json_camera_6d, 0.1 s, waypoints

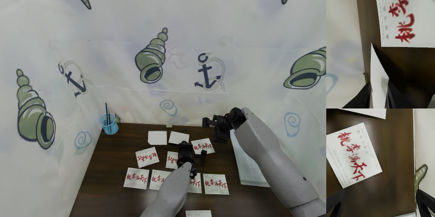R 265 125 836, -23 44 87, 16 -86 48, 90. L 114 192 867, 7 -32 94, -4 94 33, 21. Base. Camera 808, 0 -66 -75
{"right": {"position": [0.265, 0.125, 0.836], "rotation": [-0.961, -0.249, -0.124, 0.162, -0.863, 0.478], "gripper": 0.090}, "left": {"position": [0.114, 0.192, 0.867], "rotation": [0.996, 0.064, -0.057, -0.042, 0.944, 0.327], "gripper": 0.021}, "base": [0.000, 0.000, 0.000]}

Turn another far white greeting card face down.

{"right": {"position": [0.266, 0.124, 0.836], "rotation": [-0.962, -0.245, -0.118, 0.162, -0.865, 0.474], "gripper": 0.089}, "left": {"position": [0.114, 0.210, 0.858], "rotation": [0.997, 0.058, -0.055, -0.037, 0.946, 0.321], "gripper": 0.022}, "base": [-0.001, 0.000, 0.000]}
